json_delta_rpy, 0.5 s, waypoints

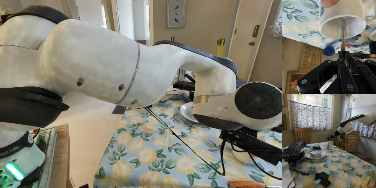R 819 -321 146, 75 26 -61, -31 95 2, 11. Camera 289 -526 482, 35 83 -43, 91 -41 -6

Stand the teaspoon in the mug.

{"arm": {"position": {"x": 3.7, "y": -5.1, "z": -19.7}, "rotation": {"roll": -1.4, "pitch": -0.6, "yaw": -0.6}, "grip": 0.00}}
